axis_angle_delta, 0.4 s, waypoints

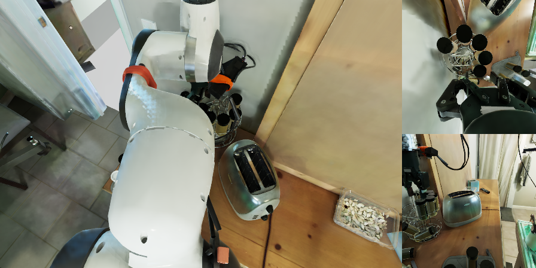R 581 233 263, 1 0 -100, -100 7 -1, 66. Camera 197 7 853, 41 25 -88, 51 -86 0

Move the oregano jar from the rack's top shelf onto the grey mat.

position: -0.4 -0.6 -0.8; rotation: 0.33 0.19 0.92 1.7; gripper: 6.6
